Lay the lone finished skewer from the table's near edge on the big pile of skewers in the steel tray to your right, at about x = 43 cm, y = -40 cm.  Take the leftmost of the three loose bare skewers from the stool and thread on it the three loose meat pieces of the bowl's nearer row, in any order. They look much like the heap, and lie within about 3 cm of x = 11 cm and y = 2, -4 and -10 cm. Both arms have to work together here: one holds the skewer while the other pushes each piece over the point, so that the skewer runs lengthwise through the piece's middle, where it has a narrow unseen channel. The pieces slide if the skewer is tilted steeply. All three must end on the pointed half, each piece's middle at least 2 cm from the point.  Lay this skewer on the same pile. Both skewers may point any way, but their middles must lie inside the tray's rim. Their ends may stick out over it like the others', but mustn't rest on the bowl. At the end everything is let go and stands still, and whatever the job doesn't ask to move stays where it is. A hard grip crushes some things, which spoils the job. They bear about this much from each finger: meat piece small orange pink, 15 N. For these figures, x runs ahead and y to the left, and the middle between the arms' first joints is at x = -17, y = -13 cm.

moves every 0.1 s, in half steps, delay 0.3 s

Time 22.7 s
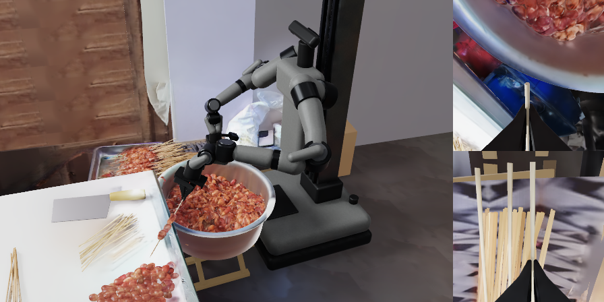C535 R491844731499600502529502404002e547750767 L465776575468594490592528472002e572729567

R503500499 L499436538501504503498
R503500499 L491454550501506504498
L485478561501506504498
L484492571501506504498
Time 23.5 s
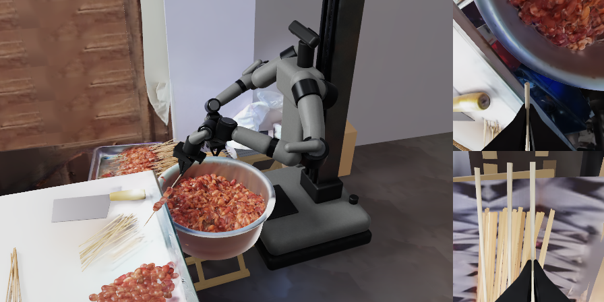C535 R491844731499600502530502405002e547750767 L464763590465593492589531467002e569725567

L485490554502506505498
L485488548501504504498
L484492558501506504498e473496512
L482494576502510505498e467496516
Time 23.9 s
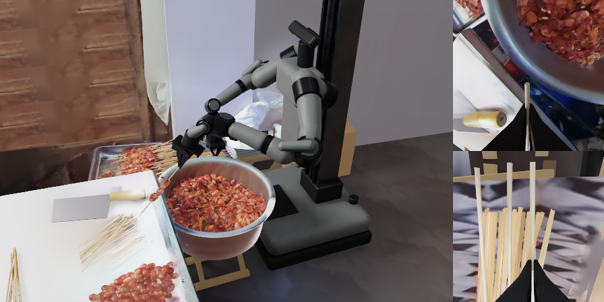C535 R491844731499600502530502405002e547750767 L461763601462593495587533463002e565726569

L484488545502504507498
L482488540500502506498
L479490554500504506498
L480494576502508505498
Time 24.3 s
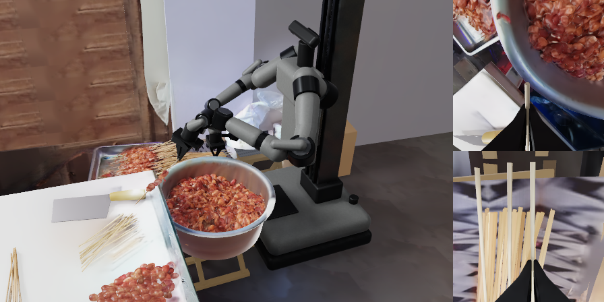C535 R491844731499600502530502405002e547750767 L460763614462592499584535459002e560727572

L487494550503506503498e474490514
L485492542501504503498e475486512
L480490552500504506498
L477492571502506507498
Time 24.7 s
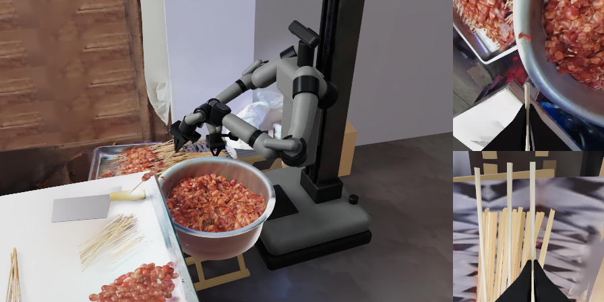C535 R491844731499600502530502405002e547750767 L456762625458591501581538456002e555729576

L488494553502506505498
L485490543502504505498
L481494555501504504498e468492525
L477494571502506505498e461492533
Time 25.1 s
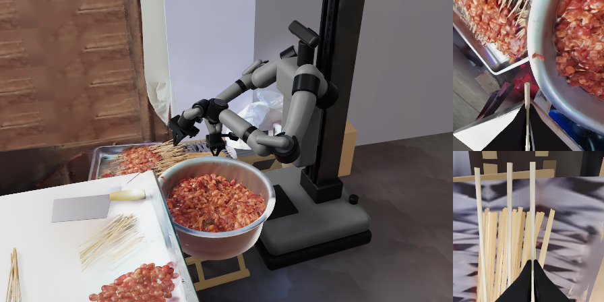C535 R491844731499600502530502405002e547750767 L454763636457590504579539452002e549729580

L485488554502506507498
L484492547502504507498
L478498556502506507498
L480506569502508505498
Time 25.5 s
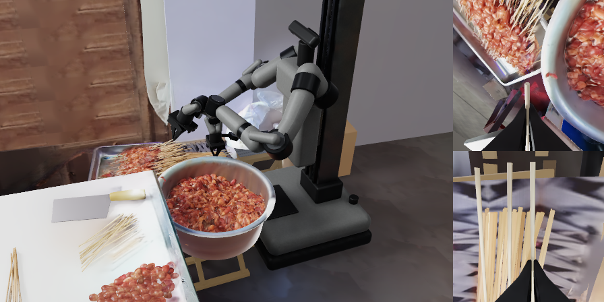C535 R491844731499600502530502405002e547750767 L452764648456590507576541449002e543729585

L488498553502506505498
L486506546502506505498
L483518554504508506499
L485532562502512505498
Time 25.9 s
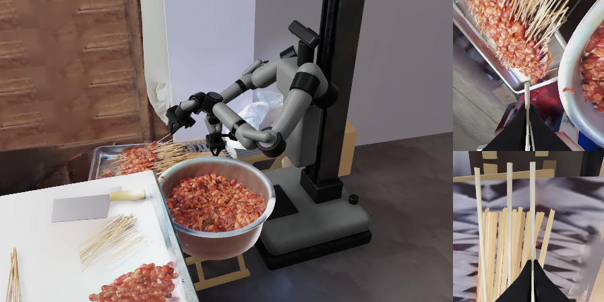C535 R491844731499600502530502405002e547750767 L450764658454588509573543447002e538731590

L493516550503510503498
L494524542503510503499
L491540544503512503498
L490554552503512503498
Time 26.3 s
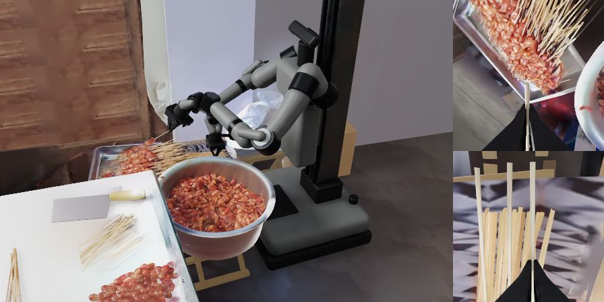C535 R491844731499600502530502405002e547750767 L447768668452587513569546444002e535733596

L498536537503508503499
L497534533505510504499
L493548532503512503498
L495564539503514503499
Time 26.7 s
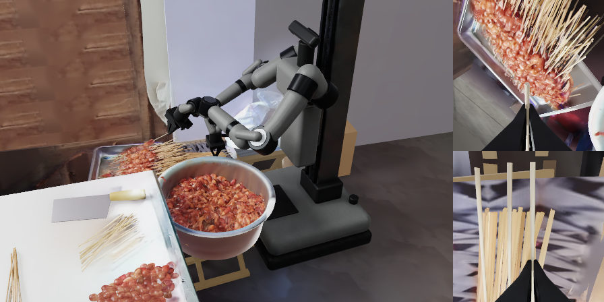C535 R491844731499600502530502405002e547750767 L446776676452586517564548439002e533736601

L499542527502508501499
L501540528504508501499
L495548532503512503499
L496564537503514503499
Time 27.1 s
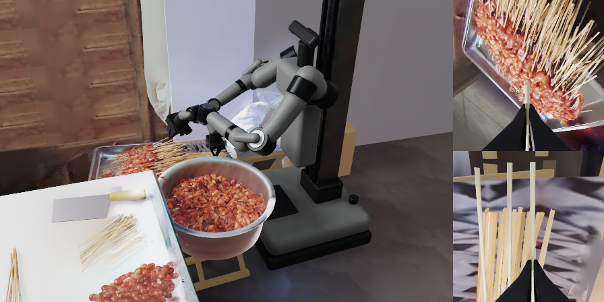C535 R491844731499600502530502405002e547750767 L445786682452585523558550436002e532740605

L500546523502508501498
L501542528504510501499
L495550532505512504499e501526532
L496558530503510503499e501528539
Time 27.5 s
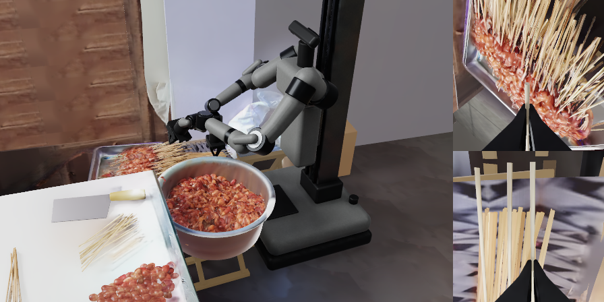C535 R491844731499600502530502405002e547750767 L444796687453584527553551432002e532743610

L501560522504506499499
L498548518504504501499
L497538516502504501499
L498524512
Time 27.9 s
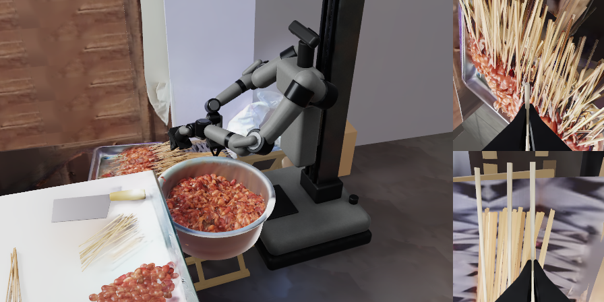C535 R491844731499600502530502405002e547750767 L445807692454583532547553429002e532747616

L497518508
L495516507
L499520504
L499518504
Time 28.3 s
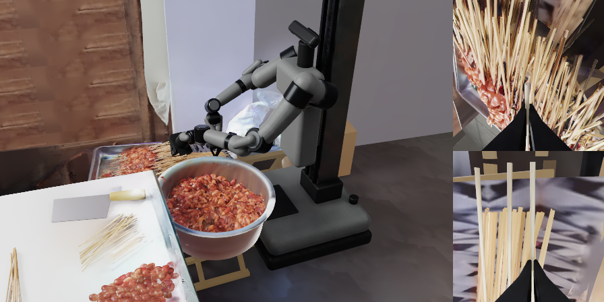C535 R491844730499600502530502405002e547750767 L445815694455583533545553428002e531749620

L497512503
L499512504502502501499
L499512504
L497514503
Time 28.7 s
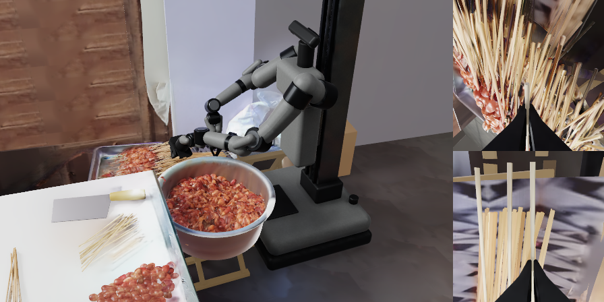C535 R491844730499600502530502405002e547750767 L444819695455583533545553428002e531749623

L499508504
L499500504
L499496504
L499498504
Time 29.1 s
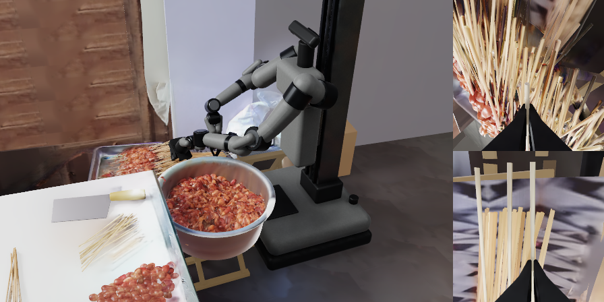C535 R491844730499600502530502405002e547750767 L444822695455583533545553428002e531749624

hold
L499498504
hold
hold
hold
